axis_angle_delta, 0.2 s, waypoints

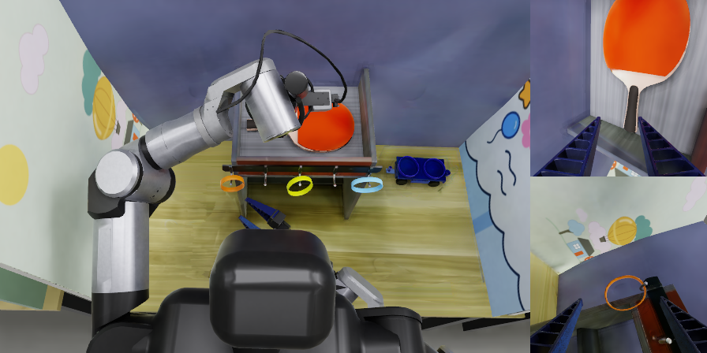R 310 41 305, 59 80 11, 13 -22 97, 92. L 500 -37 441, 48 -14 -87, -88 -9 -47, 47. Camera -24 -26 1255, 41 2 -91, 2 -100 -2

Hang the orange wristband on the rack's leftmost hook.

right position: -1.4 0.7 -0.1; rotation: 0.15 0.30 -0.94 3.1; gripper: 9.2
left position: 0.0 0.0 0.0; rotation: 0.35 -0.81 0.48 0.1; gripper: 4.8
